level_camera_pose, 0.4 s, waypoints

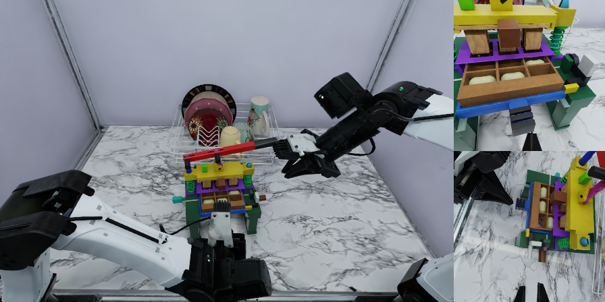R 147 391 392, -62 78 5, -22 -24 95, 9. L 9 536 344, 14 33 93, 99 -9 -12, 0. Camera 652, 1 64 77, 100 -2 0
R537598348438578505478476595009 L502634336514533593599491488000

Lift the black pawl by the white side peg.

R539614345442570541486441580009
